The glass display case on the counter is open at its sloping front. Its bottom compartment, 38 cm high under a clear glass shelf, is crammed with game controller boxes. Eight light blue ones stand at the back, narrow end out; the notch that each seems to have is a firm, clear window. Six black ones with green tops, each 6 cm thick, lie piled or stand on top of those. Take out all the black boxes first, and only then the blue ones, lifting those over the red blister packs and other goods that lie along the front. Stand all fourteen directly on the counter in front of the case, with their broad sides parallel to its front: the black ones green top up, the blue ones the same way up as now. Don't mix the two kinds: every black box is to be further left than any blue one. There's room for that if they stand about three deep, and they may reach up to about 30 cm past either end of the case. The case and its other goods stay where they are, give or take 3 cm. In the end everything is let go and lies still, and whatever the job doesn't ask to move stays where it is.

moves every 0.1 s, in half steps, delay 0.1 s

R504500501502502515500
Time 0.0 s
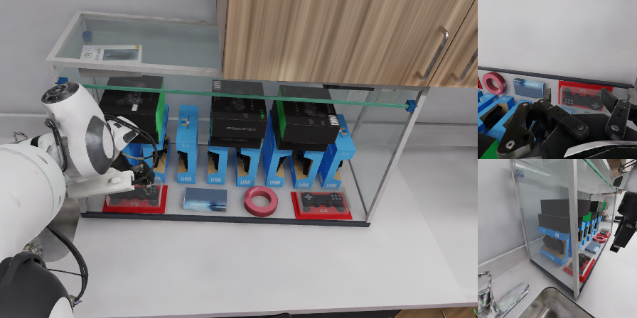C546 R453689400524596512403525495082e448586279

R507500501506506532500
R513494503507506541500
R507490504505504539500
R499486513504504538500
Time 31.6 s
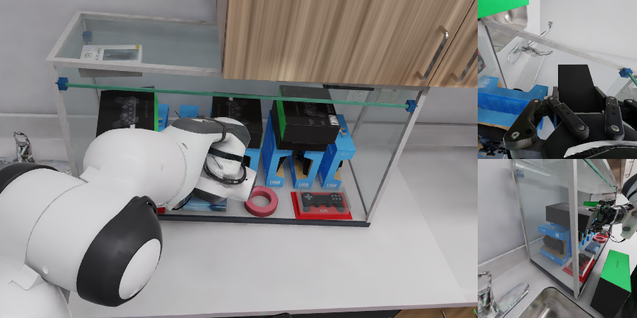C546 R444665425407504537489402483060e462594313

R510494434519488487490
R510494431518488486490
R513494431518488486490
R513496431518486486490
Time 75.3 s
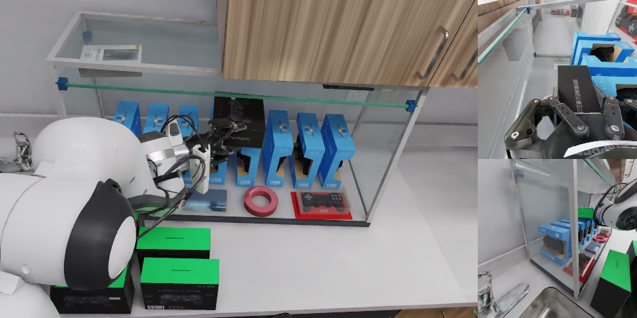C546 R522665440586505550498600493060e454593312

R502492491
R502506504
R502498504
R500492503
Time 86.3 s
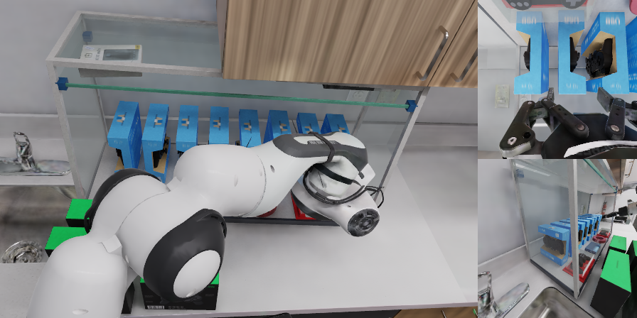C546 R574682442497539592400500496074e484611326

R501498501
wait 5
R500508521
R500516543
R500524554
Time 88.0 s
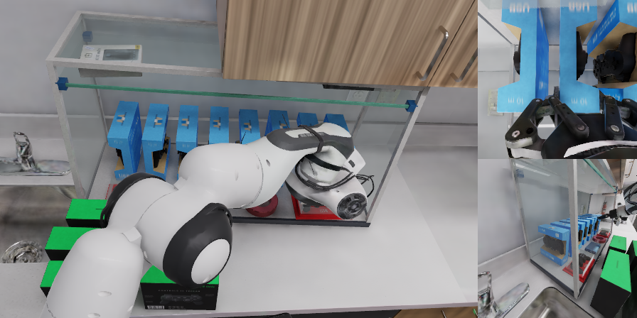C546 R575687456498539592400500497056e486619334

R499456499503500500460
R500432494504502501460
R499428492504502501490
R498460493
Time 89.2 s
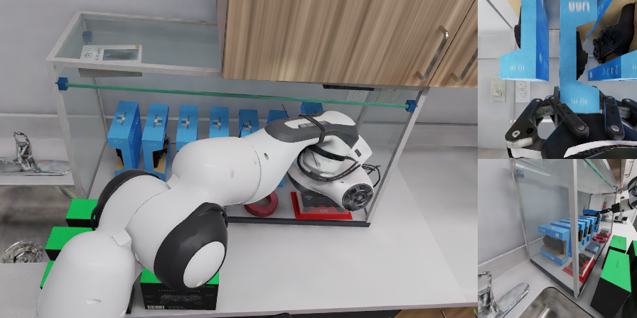C546 R574675456499536593400500498056e484615331

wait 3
R500472494501500501490
R501444487504502501490
R499426480
R499434477503502503490
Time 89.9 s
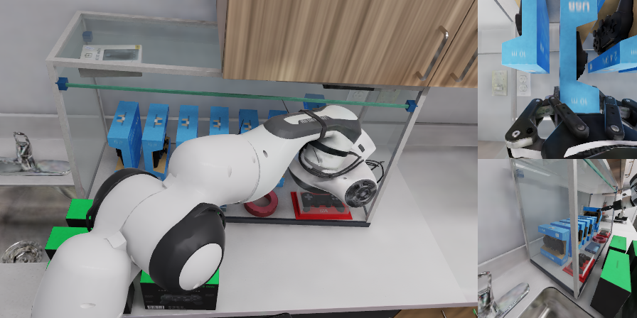C546 R575667454499534594400500499056e483612328

R500444473502504504490
R501444469
R500448457497506503490
R499452453497506503490
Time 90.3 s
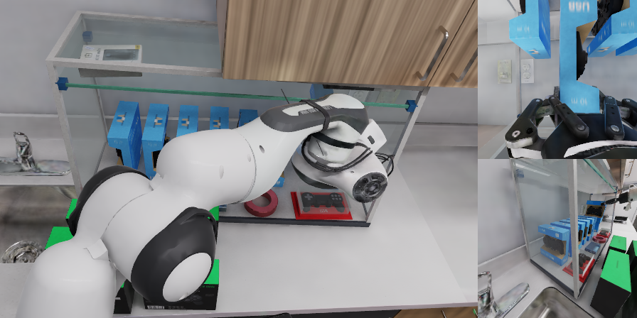C546 R575654448501533594400497502056e480606322

R497462446496508504490
R498466442498508506490
R499476438495510506490
R495480437496510507490
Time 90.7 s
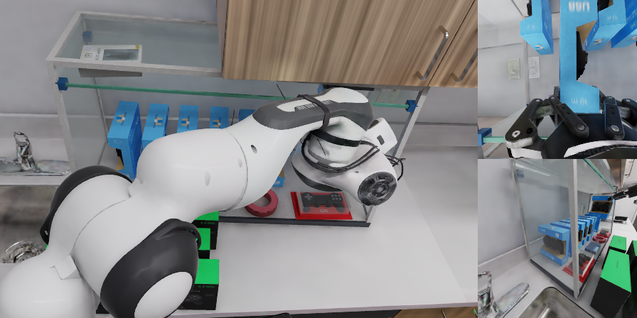C546 R575645436505535593401494508056e475598314

R494492434495512509490
R493496432495512509490
R499502432495516509490
R500504433495518509490
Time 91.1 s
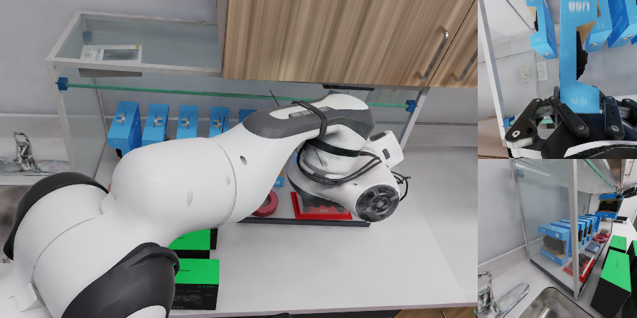C546 R575643422511539591402487518056e470593304

R513514437495522506490
R520518441495522506490
R531522447496526504490
R535524451497526503490
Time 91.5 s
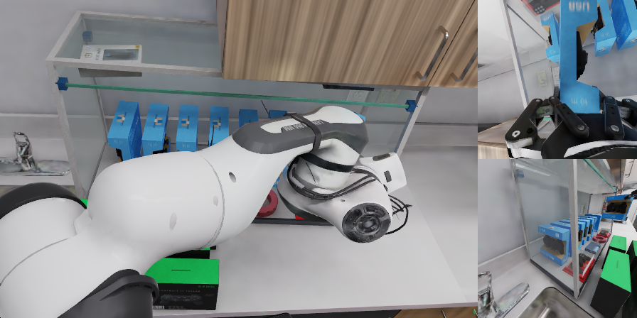C546 R579647409524543587407483534056e467590297

R541528456499528501490
R544530462499528501490
R550530464497530500490
R550530467496530499490
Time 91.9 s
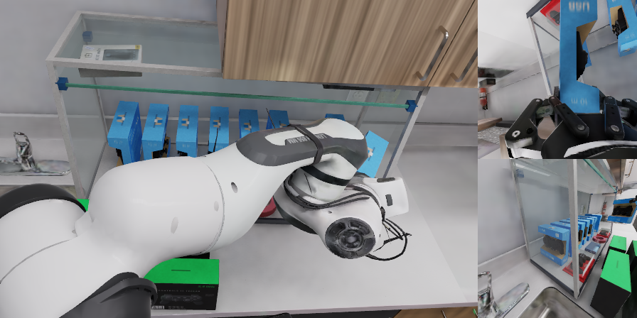C546 R588653399540546579417482553056e467590297

R551530470496532499490
R552530471496532499490
R552530471496530496490
R552530471496530496490
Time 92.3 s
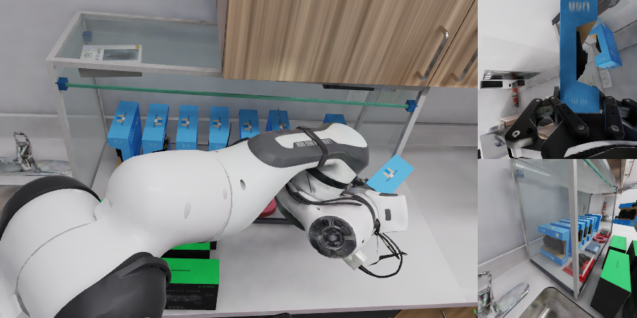C546 R598660391557548566431484571056e470592303

R553530470496530499490
R555530468494532498490
R555532468494532498490
R552532468493532496490
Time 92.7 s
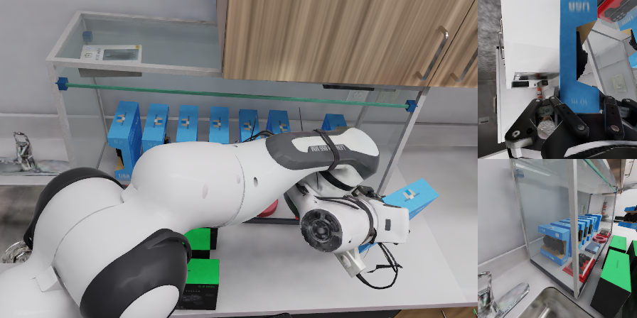C546 R609667383571550550449487585056e474597312

R550530467493530496490
R547532464493530496490
R544536462493530493490
R544536459492532491490
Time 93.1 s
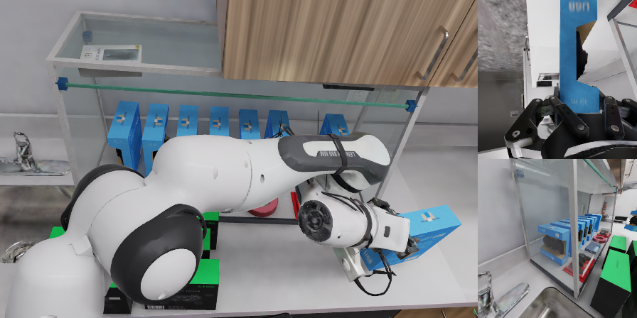C546 R619674375581550530470492595056e477607325

R537540464493530486490
R532542464493528486490
R520526478495516490490
R515522484497510492490
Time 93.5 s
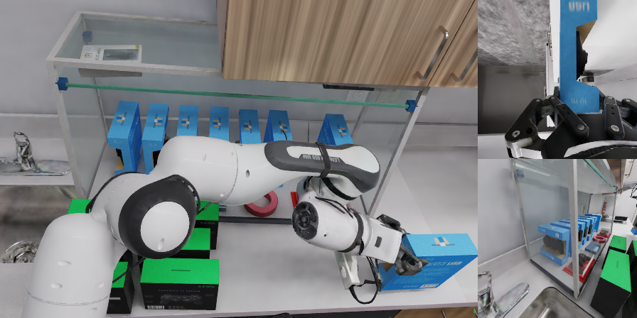C546 R625683368589545510489499599056e475622342

R513516479499510492490
R510530480498510490490
R505532491497506495490
R504516496
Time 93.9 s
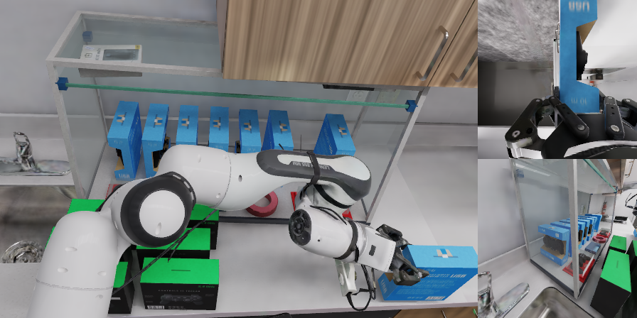C546 R627688364591540504496500600056e474632349

R504508496
R504512496
R501520499
R501518499
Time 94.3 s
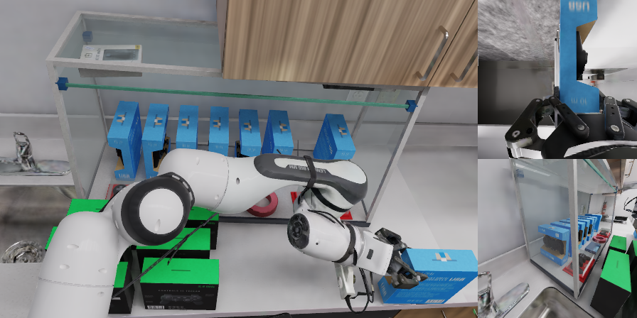C546 R628691363592540503496500600056e473636351

R501514499500502497490e492528515
R501510499e492524512
R500510500499500499518
R500504500499500501518
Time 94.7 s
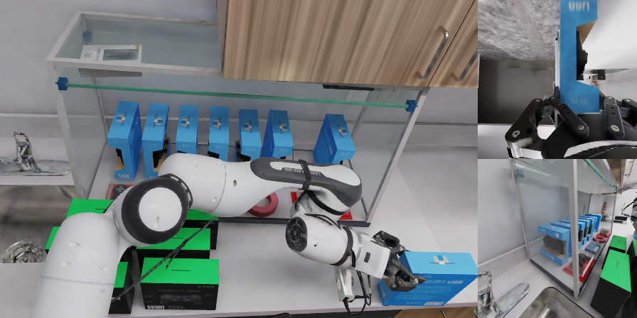C546 R628693363592539503497500600056e473640353

R501504499499500501518
R500506497499500501512e499504501
R500508497
R499510499
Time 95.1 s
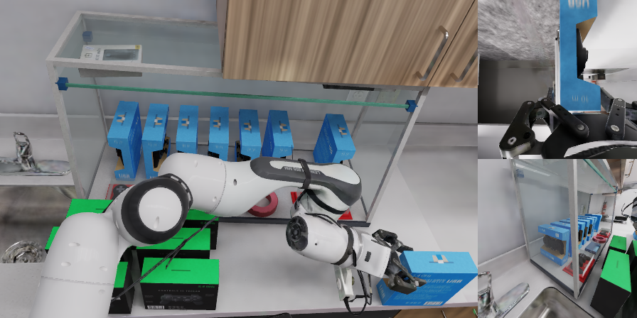C546 R628693363592539503497500600074e473640353

R500504500
hold
hold
hold
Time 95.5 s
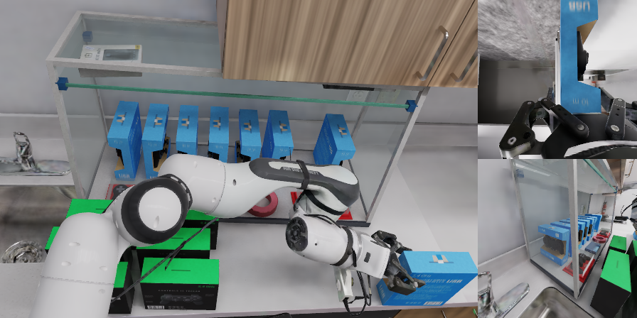C546 R628694363592539502497500600074e472641353

hold
hold
R476490500
R450480499
R429474502500496503500
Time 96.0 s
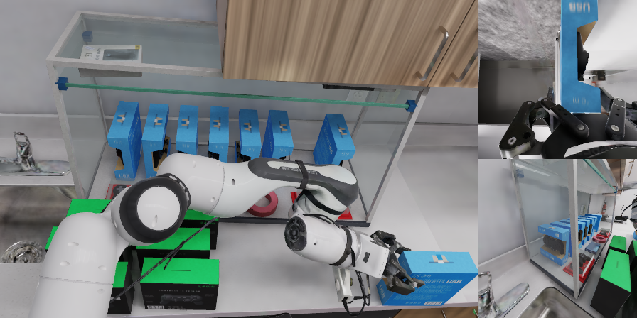C546 R626693363592539502497501600074e470639353

R429478504500492503500
R443484516500484506500e437462493
R451484531499478507500
R461486551499472507500
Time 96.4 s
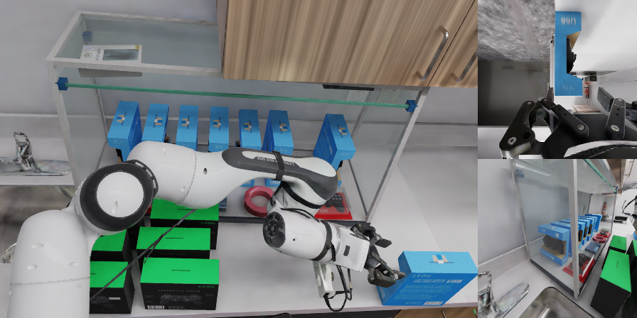C546 R613689367590542510489501599074e457632353

R474486557502468507500
R487492560502466507500
R490494560500468506500
R491492564502466504500e501484490
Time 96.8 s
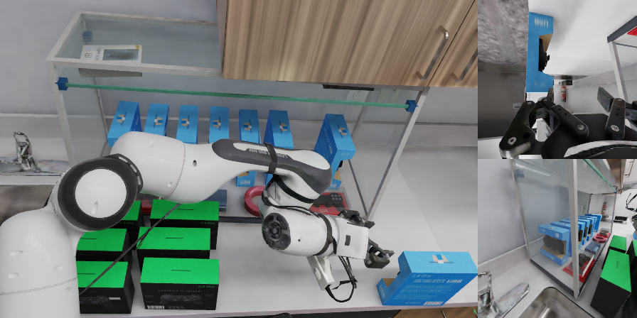C546 R607686379583546530466499594074e453624349

R493496566500466503500
R494498561500466503500
R497494564501466501500
R498494565503464503500
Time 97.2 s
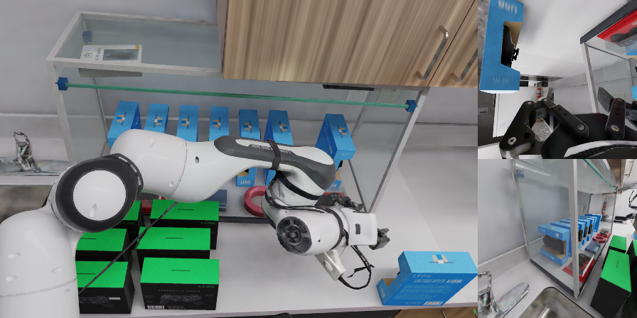C546 R606686394572548550444498583074e454622347

R500496564504464501500
R497498564503464500500
R496496565504464498500
R494496567504464498500
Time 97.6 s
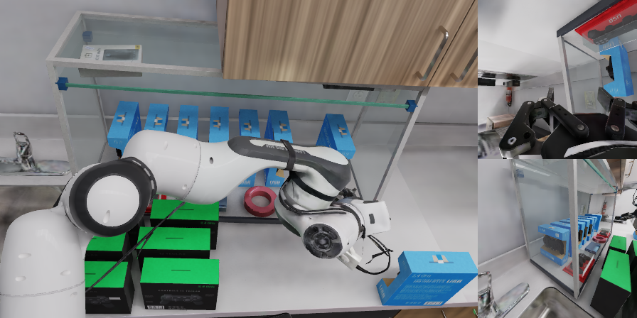C546 R604685408556546569424496565074e460621346

R496496565504464498500
R495498563504464498500
R494498564505464497500
R495496563507464495500
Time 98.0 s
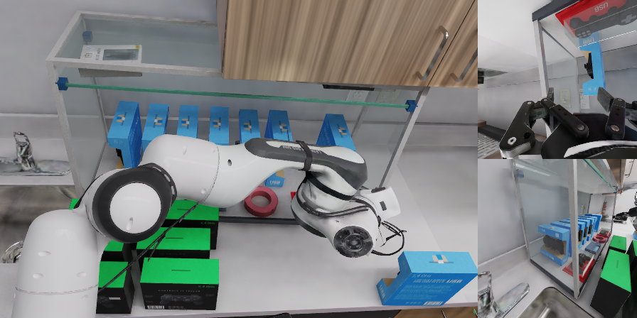C546 R602684422536543583409495542074e468624346

R493498563505464494500
R497498537503478497500
R498498530503482497500e535512494
R492496533503480497500
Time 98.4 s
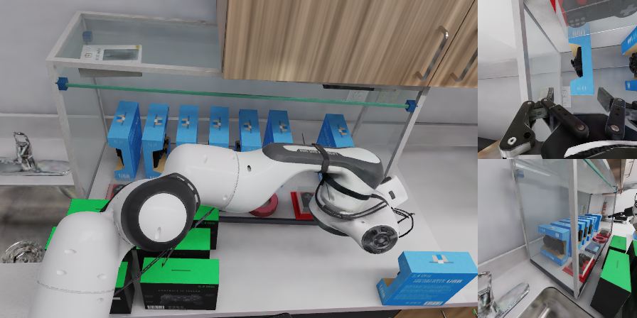C546 R601683432519540590402497522074e477629346

R495494539505478497500
R504500520504486498500
R498500517503488500500
R496496520503490497500
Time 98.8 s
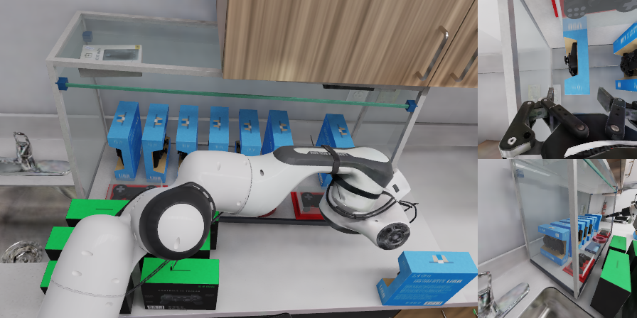C546 R599683438507537593400498509074e483632344

R496496520503490497500
R500502516501490499500
R499500513503490500500
R501498514503490497500
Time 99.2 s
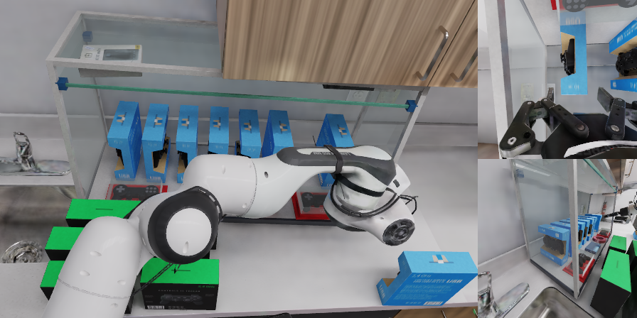C546 R598683441501536593400499502074e486635344

R498498514503490497500
R498498511501494499500
R502498504
hold
